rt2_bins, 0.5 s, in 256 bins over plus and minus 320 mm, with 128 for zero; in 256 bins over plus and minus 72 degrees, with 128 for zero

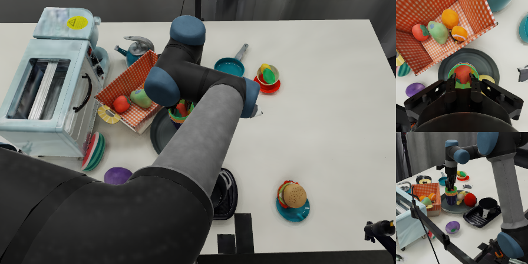R 637 -64 117, -4 11 -99, 37 -92 -12, 32. Camera 197 -115 811, 46 0 -89, 0 -100 0

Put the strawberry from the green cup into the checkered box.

0 128 128 140 128 128 128 168
